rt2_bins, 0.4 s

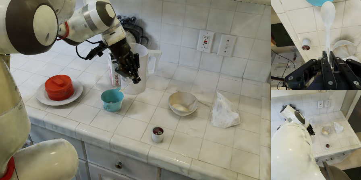R 533 -91 184, -12 -51 -85, 97 -22 0, 12. Camera -227 -342 771, 74 25 -62, 32 -95 0

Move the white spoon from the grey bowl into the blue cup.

0 118 151 103 126 127 101 255
